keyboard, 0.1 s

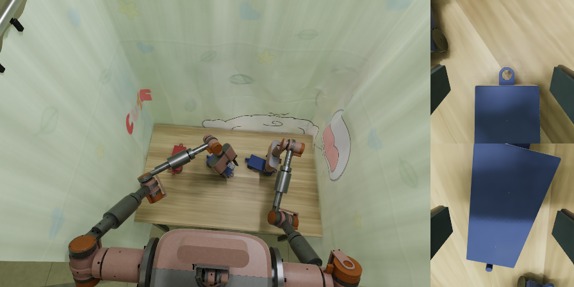R 295 1311 503, -7 100 6, -24 4 -97, 78. L 96 1306 461, 42 88 -21, -62 11 -77, 78. Camera 1399, 1 90 43, 100 -1 0

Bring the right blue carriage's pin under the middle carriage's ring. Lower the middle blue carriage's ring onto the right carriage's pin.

R> a3 f2 w2 e3 j1 L> s1
